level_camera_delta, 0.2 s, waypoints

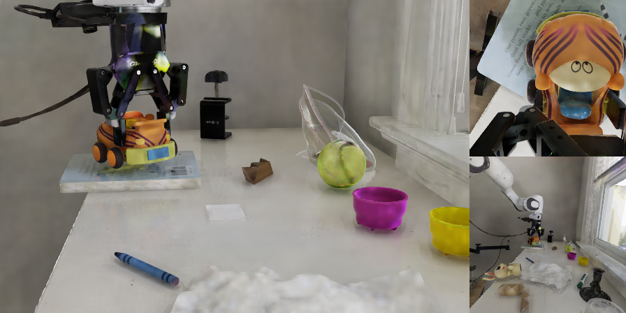R -124 159 781, 0 100 0, 76 0 65, 65. Camera 220, 0 23 97, 100 0 0

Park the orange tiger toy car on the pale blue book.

R496503508499502501460
